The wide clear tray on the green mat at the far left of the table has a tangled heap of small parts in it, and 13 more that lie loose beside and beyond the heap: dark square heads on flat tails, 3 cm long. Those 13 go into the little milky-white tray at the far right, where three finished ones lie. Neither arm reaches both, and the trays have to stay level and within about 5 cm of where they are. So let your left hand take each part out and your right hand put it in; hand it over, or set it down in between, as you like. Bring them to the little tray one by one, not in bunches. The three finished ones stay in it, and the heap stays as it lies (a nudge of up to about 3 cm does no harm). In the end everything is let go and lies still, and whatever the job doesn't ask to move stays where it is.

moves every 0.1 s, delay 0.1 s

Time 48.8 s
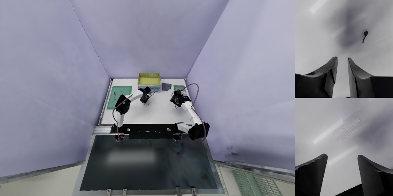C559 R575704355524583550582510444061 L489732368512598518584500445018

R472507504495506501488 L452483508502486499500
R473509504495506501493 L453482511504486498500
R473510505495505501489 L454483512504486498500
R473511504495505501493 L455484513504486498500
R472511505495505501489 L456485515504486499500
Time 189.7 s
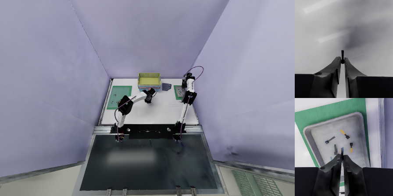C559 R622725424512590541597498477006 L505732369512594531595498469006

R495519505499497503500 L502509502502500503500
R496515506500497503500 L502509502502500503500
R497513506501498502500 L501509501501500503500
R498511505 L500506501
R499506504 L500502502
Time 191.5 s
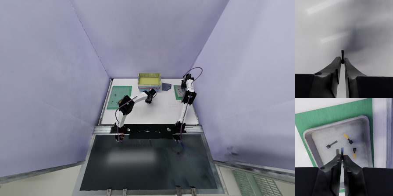C559 R621730426509590542598500479006 L505734370509594532595501469006

R500515499 L500512499
R501503505503500499500 L499515499
R503493511506500498500 L498517498
R503492511506500498500 L496520496
R502494508505500498500 L495520495498500502500
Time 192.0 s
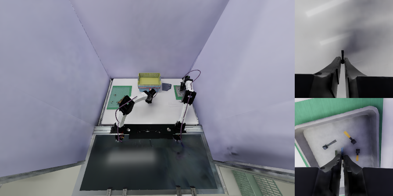C559 R620738424507592537598501479006 L507734371511593534595500469006

R502494506504500499500 L494520494497500502500
R502494506504500499514 L495518494497500502514
R501494506504500499511 L495516494498500502513
R501494505503500499508 L495515494497500502510
R502494503 L494514494497500502500
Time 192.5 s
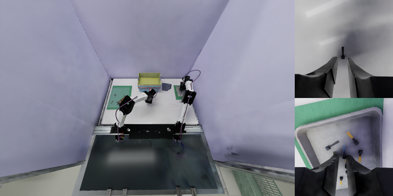C559 R620738425507592539598502479017 L507736371511593534595500469018

R502494503 L494514494497500502500
R502494503 L494514494497500502500
R502483503 L495504494497500502500
R501473502 L497491496
R497460497 L492476499499502501500
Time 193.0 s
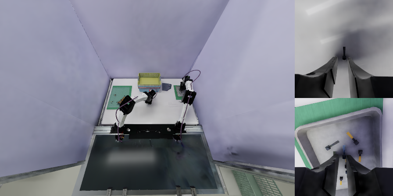C559 R620737425507592540598502479017 L506739370510594533595501469019

R492451492 L486465500499504500500
R481460479498501500500 L476462503499507499500
R472461470 L468460505500509498500
R465463466499502500504 L461462507500511498500
R463466469 L456471502499512499500
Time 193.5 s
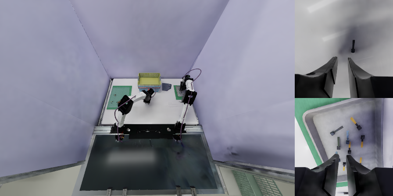C559 R616731418506594535598501479017 L499733371509595530594501466019

R466472477504503499505 L456481498498514501500
R468481476503504499500 L456486496497514501500
R468484477502504499500 L457486498498515501500
R467485477502504499500 L458484499499515500500
R466483477503504499500 L458484499499515499505
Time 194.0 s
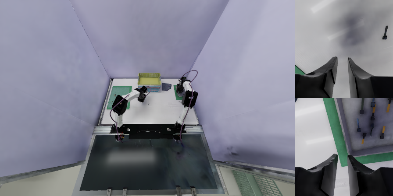C559 R602728405506595531598501479021 L482731373510596526590502457019

R466483477503504499500 L459485499499515499505
R466483477503505500506 L459487499499515499500
R466485478502505500506 L459488498498516500500
R465487477501505500506 L459489497498516500500
R464489476501505500500 L459489497498516500500
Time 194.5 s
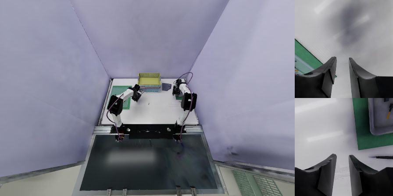C559 R587726394506595529598500478027 L465730375512597522584502446023

R463490476501505500500 L460489496499516500500
R463490476501506500500 L460489496499516500500
R463490478500506500500 L460488496499516499500
R462491479500506500500 L460489496498516499500
R462492479499506500500 L460489495498516499500
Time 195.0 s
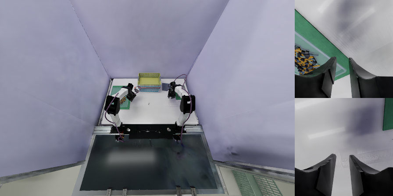C559 R572726384506596527597500477028 L449730377513597518577502436023

R461494477498506500500 L461490495498516500500
R461493477498506500500 L463489496498516499500
R461494477497507500500 L463490497498516499500
R461494478497507499500 L463489499499516499500
R461494479497507499500 L463489501499516499500
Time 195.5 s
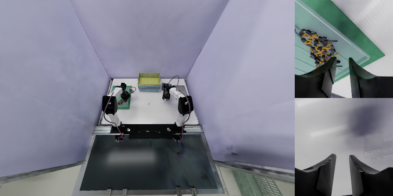C559 R555727378505597525597501476028 L432730377513598514569501427023

R461494482497507499500 L463490503499516499500
R460495485496507499500 L463492503498516499500
R459496490496507499500 L463494502498516499500
R458498493496507499500 L463494501498516499500
R459501492495507498500 L464493501498515499500
